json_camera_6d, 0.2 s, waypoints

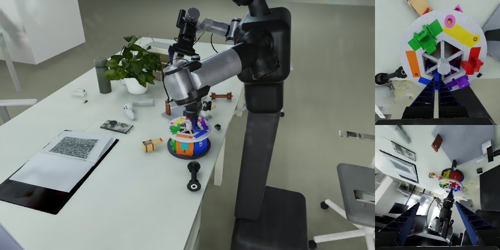R -36 -303 1457, -22 95 -20, 95 25 17, 95. L 33 8 1292, -1 84 55, 31 -52 80, 10. Camera 834, 0 -84 -54
{"right": {"position": [-0.036, -0.303, 1.457], "rotation": [-0.210, 0.159, 0.965, 0.953, 0.254, 0.166], "gripper": 0.095}, "left": {"position": [0.033, 0.008, 1.292], "rotation": [-0.952, -0.172, 0.254, 0.306, -0.518, 0.799], "gripper": 0.010}}

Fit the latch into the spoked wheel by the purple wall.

{"right": {"position": [-0.036, -0.303, 1.456], "rotation": [-0.210, 0.160, 0.965, 0.953, 0.253, 0.166], "gripper": 0.096}, "left": {"position": [0.035, 0.009, 1.295], "rotation": [-0.930, -0.209, 0.301, 0.366, -0.504, 0.782], "gripper": 0.000}}
